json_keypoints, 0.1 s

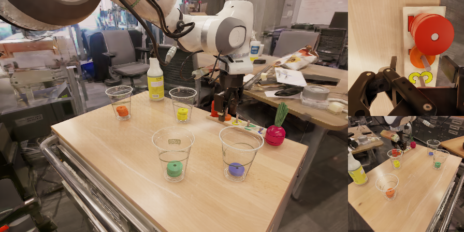R 780 -51 26, -1 -2 -100, 100 -4 -1, 68. Camera 216 -332 355, 64 61 -47, 68 -73 -2
{"arm": {"points": [781.1, -48.7, 146.2, 735.7, -49.4, 26.8, 823.3, -52.6, 25.7]}}

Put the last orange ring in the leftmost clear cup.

{"arm": {"points": [783.2, -43.5, 147.3, 739.5, -41.5, 27.4, 826.4, -44.5, 27.2]}}
